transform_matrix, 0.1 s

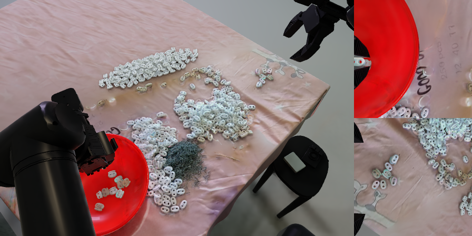R 449 -394 116, 31 27 -91, 67 -74 1, 94. L 591 219 86, 23 -8 -97, -31 -95 1, 13. Camera 265 279 722, 37 -38 -85, -73 -69 -1
right matrix: 0.677 0.670 0.305 0.449 0.614 -0.742 0.269 -0.394 0.407 0.005 -0.913 0.116; gripper: 0.094
left matrix: 0.923 -0.313 0.226 0.591 -0.302 -0.950 -0.083 0.219 0.241 0.008 -0.971 0.086; gripper: 0.013

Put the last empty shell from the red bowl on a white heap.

right matrix: 0.677 0.670 0.306 0.449 0.613 -0.742 0.270 -0.394 0.408 0.005 -0.913 0.116
left matrix: 0.880 -0.421 0.220 0.595 -0.408 -0.907 -0.103 0.189 0.243 0.000 -0.970 0.108; gripper: 0.007
